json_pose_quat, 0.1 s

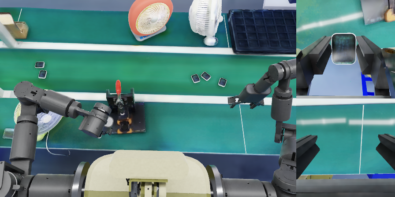R 401 -424 141, 2 -1 -100, -1 -100 1, 78. L 275 222 114, 5 20 -98, -19 -96 -21, 36. Camera -31 9 1236, 39 0 -92, 2 -100 1
{"right": {"position": [0.401, -0.424, 0.141], "rotation": [0.003, 1.000, -0.003, 0.010], "gripper": 0.078}, "left": {"position": [0.275, 0.222, 0.114], "rotation": [0.103, -0.990, 0.098, -0.015], "gripper": 0.036}}

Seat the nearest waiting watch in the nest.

{"right": {"position": [0.401, -0.423, 0.141]}, "left": {"position": [0.278, 0.216, 0.111], "rotation": [0.096, -0.991, 0.087, -0.024], "gripper": 0.025}}
